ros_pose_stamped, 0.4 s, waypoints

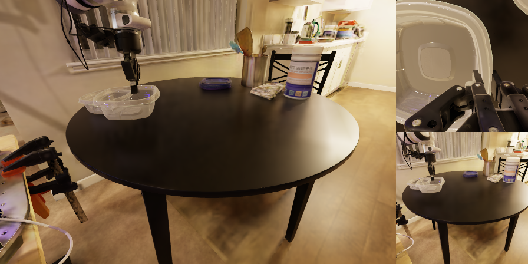R 468 52 101, -15 -18 -97, 63 74 -24, 15. Camera 198 -506 248, 62 62 -47, 70 -72 -2
pose: {position: {x: 0.4678, y: 0.0524, z: 0.1005}, orientation: {x: -0.341, y: -0.933, z: 0.112, w: 0.038}}
gripper: {position: 0.0150}

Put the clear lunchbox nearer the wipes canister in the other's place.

pose: {position: {x: 0.4662, y: 0.0534, z: 0.1246}, orientation: {x: -0.341, y: -0.932, z: 0.112, w: 0.040}}
gripper: {position: 0.0000}
